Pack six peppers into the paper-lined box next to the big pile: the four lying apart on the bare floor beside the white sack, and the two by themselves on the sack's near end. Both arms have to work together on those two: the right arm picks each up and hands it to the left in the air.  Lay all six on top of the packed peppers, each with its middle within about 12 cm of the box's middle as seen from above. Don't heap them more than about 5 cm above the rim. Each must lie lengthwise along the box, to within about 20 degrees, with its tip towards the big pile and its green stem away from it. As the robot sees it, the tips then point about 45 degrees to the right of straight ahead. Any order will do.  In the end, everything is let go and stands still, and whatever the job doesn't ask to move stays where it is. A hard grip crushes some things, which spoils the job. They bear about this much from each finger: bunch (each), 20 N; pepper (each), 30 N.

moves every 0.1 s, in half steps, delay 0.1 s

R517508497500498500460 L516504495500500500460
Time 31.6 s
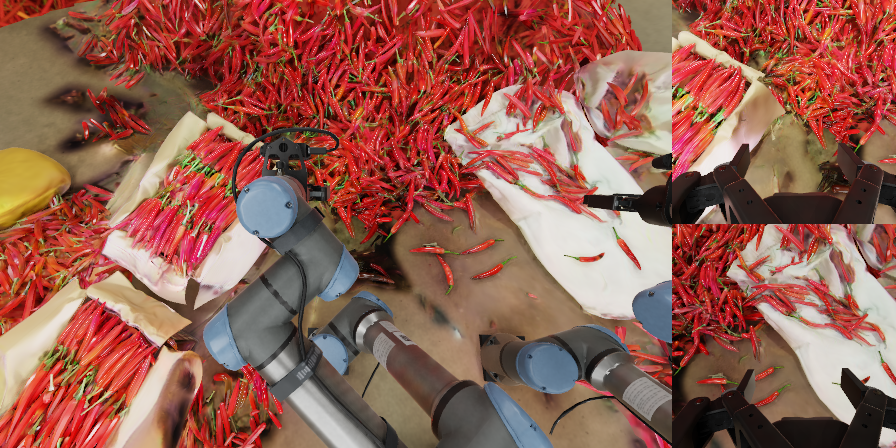C572 R648658315503589546600499495088 L474655321499587549600502499088

R532514494500498500460 L534508490500502500460
R560530488497490496460 L564518483498508504460
R575538484494482495460 L582524479498514508470
R597554482488462489475 L606534473494530517484
R602560480482448486486 L616538469491542522494
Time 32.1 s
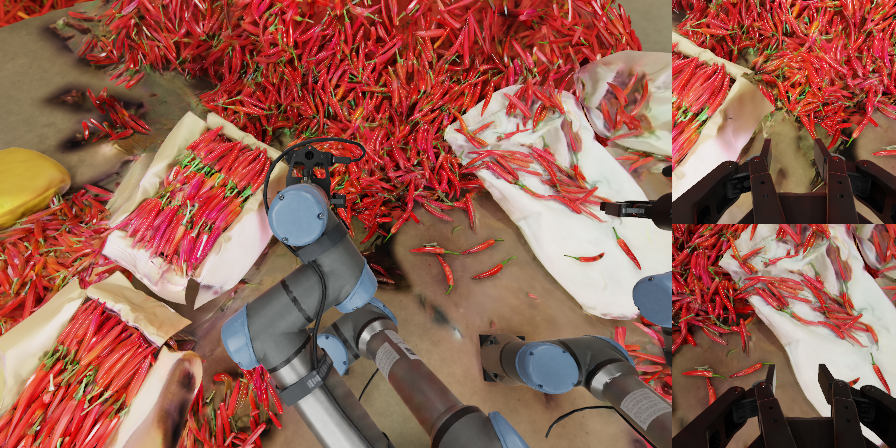C572 R660663312502590544600496504042 L486659318499588547600505493044

R605570479480434483495 L617540468487558529500
R600570479481432484500 L609540470487564529500
R597574482482428486500 L601542473486568531500
R593576480483428489500 L599544474486568529500
R590582483486426493500 L597546473486568527500
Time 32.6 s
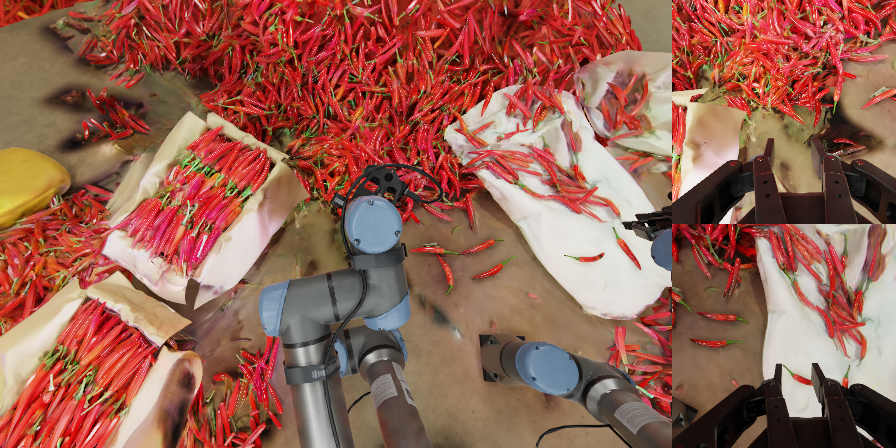C572 R682679308494596529584489554033 L511668311499592539582523448040

R588584482487426495500 L596546475486568527500
R584590484487426498500 L596550475487570525500
R581590483487426498500 L596552475486570524500
R575596484490426502500 L594554474487570521500
R573598485491426504500 L593554475487570521500
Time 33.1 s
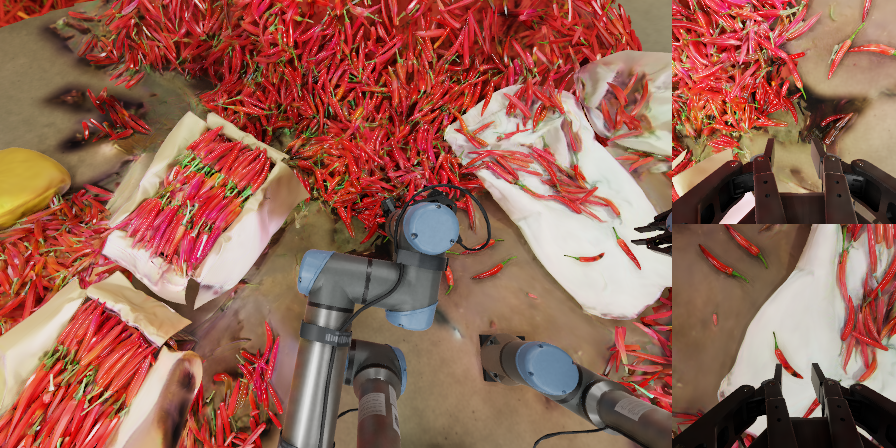C572 R701700304484598512539495592033 L533679305499596529537527411040

R567608487494428508500 L590556476488572519500
R563614487495428509500 L590560476486572518500
R550626490495444509500 L589562475486572515500
R539632493496458507500 L589564475486572515500
R512622495498480504500 L586566476487574513500
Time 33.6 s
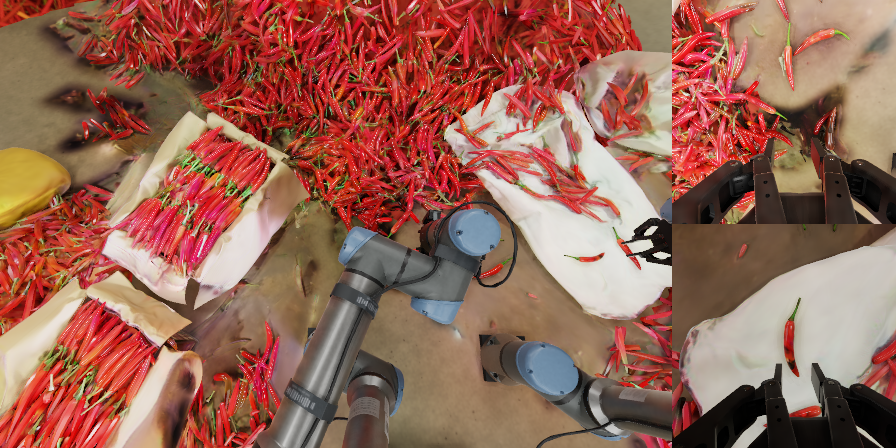C572 R715725301476597497488500599033 L553693299499598519480519404040

R492606494501492503500 L585566478487574512500
R482574495 L582570479487574509500
R486556497 L582572479487574509500
R494528499 L580576480488574505500
R497512501 L578578479488574505500
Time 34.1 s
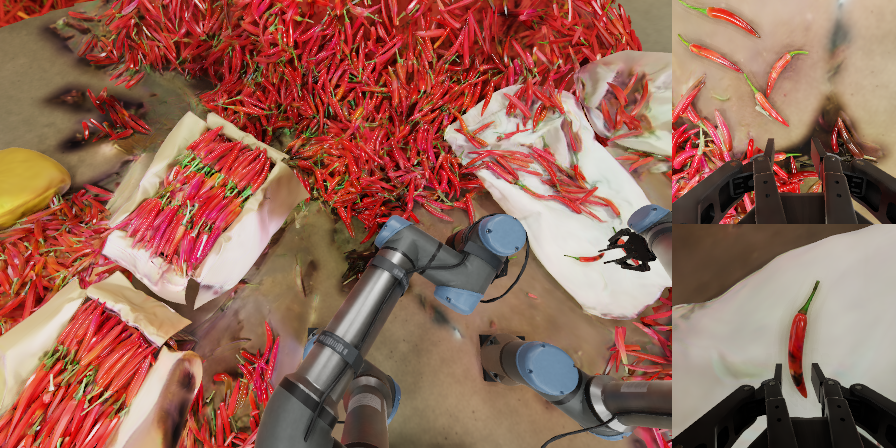C572 R714745299475597495482500598033 L572709294499600509428506430040

L578594479487570503500
L581606478487566503500
L570620482491548500500
L556630482493534501500
L530620490497516501500
